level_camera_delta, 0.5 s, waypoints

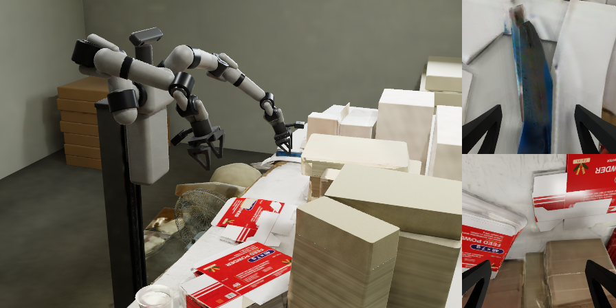R -54 567 1496, 30 95 -2, 37 -10 92, 85. L 265 804 2264, 41 91 -8, -20 1 -98, 67. Camera 841, 0 34 94, 100 0 0

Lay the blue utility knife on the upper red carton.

R500500500500500500502 L510524498500501500498
